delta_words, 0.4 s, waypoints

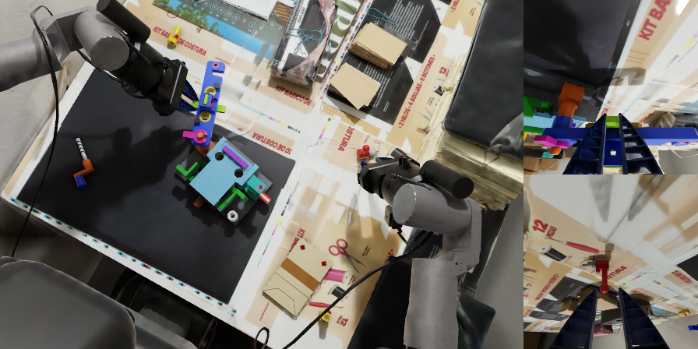R 246 877 225, -11 87 48, -98 0 -22, 27. L -155 881 361, 47 88 -9, 17 1 99, 16. Camera 971, 0 98 22, 100 0 0

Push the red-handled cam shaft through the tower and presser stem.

R right 4 down 7 away 9 cw 2 tipleft 1 close 1 L right 0 tipaway 0 close 16
